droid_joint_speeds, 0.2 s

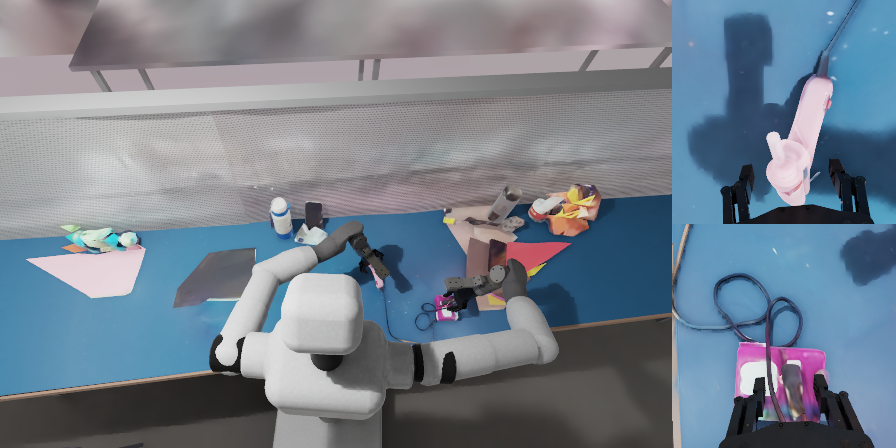R joints 55 72 -88 -63 22 -31 65, 318 -428 56, -7 50 -87, 99 15 0, 46. L joints -62 -5 84 -47 15 -1 -61, 459 -146 52, 3 -36 -93, -62 73 -30, 72. Camera -181 -12 1388, 52 2 -85, 5 -100 1

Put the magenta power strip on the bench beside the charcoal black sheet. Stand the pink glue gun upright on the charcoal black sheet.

[0.16, -0.02, -0.29, 0.00, 0.05, -0.01, -0.12, 0.36, 0.02, -0.05, 0.01, 0.08, 0.01, -0.03, 0.03, 0.00]
